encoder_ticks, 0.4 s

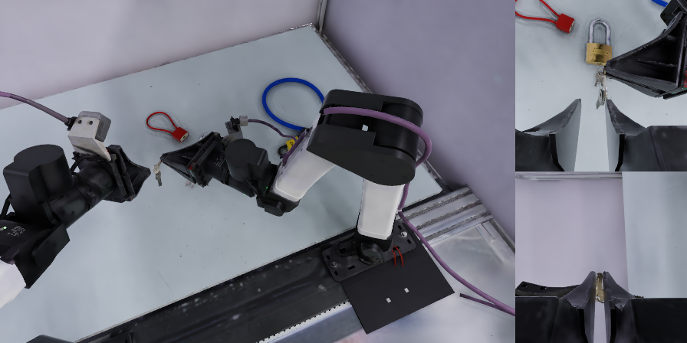R joints 48 102 29 69 12 90, 303 29 144, 81 59 -6, -4 -5 -100, 6. L joints -33 63 38 0 8 -8, 277 89 172, 67 -61 -41, -59 -78 20, 22. Camera -111 -10 700, 48 -18 -86, -37 -93 -1
2593,3211,2378,2833,2179,3074,6,1668,2766,2478,2047,2139,1955,22

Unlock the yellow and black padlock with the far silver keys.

2591,3206,2384,2853,2194,3082,0,1666,2763,2497,2068,2145,1966,22
